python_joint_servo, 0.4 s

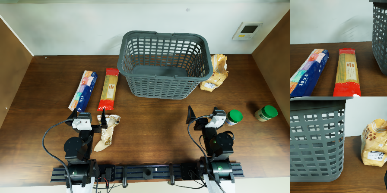R joints 0 1 1 -5 1 7, 250 -252 184, 100 -1 -7, -1 -100 -9, 119. L joints 3 0 1 -4 3 2, 246 256 195, 100 -1 -4, -1 -100 0, 119. Camera -18 27 802, 48 -2 -88, -2 -100 2
right.servo_j([-0.003, 0.020, 0.024, -0.093, 0.012, 0.117])
right.gripper.move(0.119)
left.servo_j([0.044, 0.003, 0.019, -0.063, 0.049, 0.033])
left.gripper.move(0.119)

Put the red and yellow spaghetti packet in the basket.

right.servo_j([0.270, 0.287, 0.079, 0.014, 0.181, 0.126])
right.gripper.move(0.102)
left.servo_j([-0.022, 0.050, 0.100, -0.239, -0.007, 0.029])
left.gripper.move(0.082)
